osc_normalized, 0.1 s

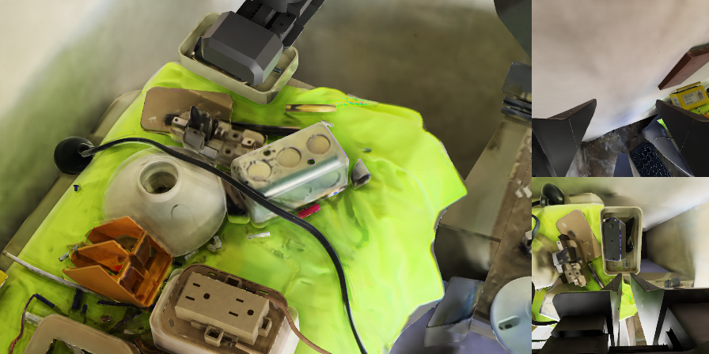R 469 -371 62, 9 2 -100, 28 -96 1, 11. L 347 405 292, 78 2 -62, 1 -100 -2, 86. Camera 9 51 806, 40 -35 -84, -68 -74 -2

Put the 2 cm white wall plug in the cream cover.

[-0.088, 0.100, 0.030, -0.019, -0.004, -0.255, 0.64, 0.000, 0.000, 0.000, 0.000, 0.000, 0.000, -1.00]
